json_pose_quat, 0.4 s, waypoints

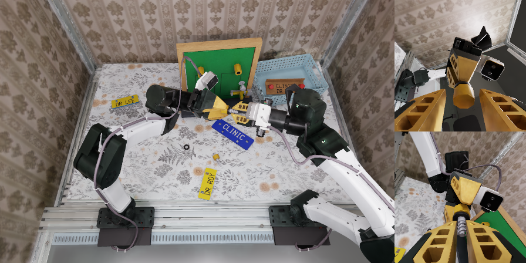R 214 -67 364, 37 92 -16, 80 -22 56, 10. L 224 -34 360, -37 -92 15, -20 24 95, 44. Camera -181 22 950, 49 3 -87, 0 -100 -3
{"right": {"position": [0.214, -0.067, 0.364], "rotation": [0.187, -0.476, -0.594, -0.621], "gripper": 0.010}, "left": {"position": [0.224, -0.034, 0.360], "rotation": [0.757, 0.616, -0.214, -0.039], "gripper": 0.044}}

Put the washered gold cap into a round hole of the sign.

{"right": {"rotation": [0.187, -0.477, -0.593, -0.621], "gripper": 0.000}, "left": {"position": [0.225, -0.034, 0.360], "rotation": [0.758, 0.615, -0.214, -0.040], "gripper": 0.000}}
